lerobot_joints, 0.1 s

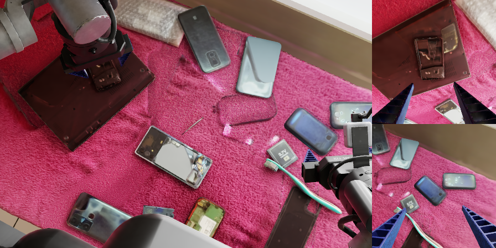R joints -56 -75 73 -116 -41 38 -42, 427 -191 124, 54 31 -78, 50 -86 0, 103. L joints -49 61 -46 -85 73 82 13, 388 302 88, 0 0 -100, 72 -69 0, 73. Camera 136 -9 1121, 21 10 -97, 44 -90 0
{"right_j1.pos": -56.1, "right_j2.pos": -74.6, "right_j3.pos": 72.9, "right_j4.pos": -116.5, "right_j5.pos": -41.2, "right_j6.pos": 38.0, "right_j7.pos": -42.2, "right_grip.pos": 99, "left_j1.pos": -48.9, "left_j2.pos": 61.2, "left_j3.pos": -46.1, "left_j4.pos": -85.2, "left_j5.pos": 73.1, "left_j6.pos": 81.9, "left_j7.pos": 12.7, "left_grip.pos": 70}

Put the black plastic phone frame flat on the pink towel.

{"right_j1.pos": -56.1, "right_j2.pos": -74.6, "right_j3.pos": 72.9, "right_j4.pos": -116.5, "right_j5.pos": -41.2, "right_j6.pos": 38.0, "right_j7.pos": -42.2, "right_grip.pos": 100, "left_j1.pos": -48.4, "left_j2.pos": 59.6, "left_j3.pos": -44.7, "left_j4.pos": -78.4, "left_j5.pos": 72.6, "left_j6.pos": 80.8, "left_j7.pos": 15.3, "left_grip.pos": 70}
